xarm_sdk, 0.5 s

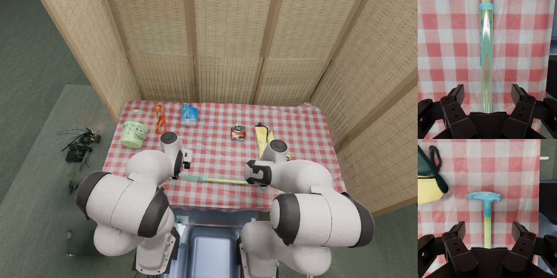R 325 -257 116, -1 0 -100, -100 1 1, 68. L 327 183 114, -1 -1 -100, -100 0 1, 68. Camera -136 -10 1214, 52 4 -85, 8 -100 1
right.set_servo_cartesian([325.3, -257.0, 115.5, 179.5, 0.0, -90.8])
right.set_gripper_position(677)
left.set_servo_cartesian([327.3, 182.6, 114.0, 179.7, -0.3, -90.1])
left.set_gripper_position(682)

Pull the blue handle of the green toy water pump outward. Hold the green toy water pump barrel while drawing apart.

right.set_servo_cartesian([325.3, -256.3, 117.2, 179.7, 0.0, -90.6])
left.set_servo_cartesian([328.6, 184.0, 115.5, 180.3, 0.0, -90.3])
left.set_gripper_position(680)
